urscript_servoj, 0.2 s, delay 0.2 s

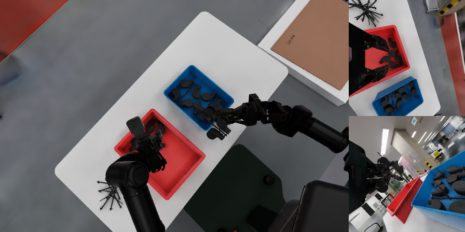R joints 21 -27 -4 -117 -166 23 -31, 422 -131 228, 68 73 -9, -55 43 -72, 3. L joints -65 22 -43 -70 99 80 49, 582 95 164, 36 -21 -91, -37 -93 6, 50. Camera 401 112 1098, 16 -16 -97, -75 -66 -2
servoj([0.3587, -0.4793, -0.0759, -2.0442, -2.8959, 0.4061, -0.5475]) # right
rq_move(246) # right
servoj([-1.1264, 0.3873, -0.7449, -1.2299, 1.7201, 1.4014, 0.8484]) # left
rq_move(120) # left

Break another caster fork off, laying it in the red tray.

rq_move(255) # right
servoj([-0.9785, 0.7341, -0.8225, -1.8296, 1.3755, 1.2131, 0.1869]) # left
rq_move(122) # left
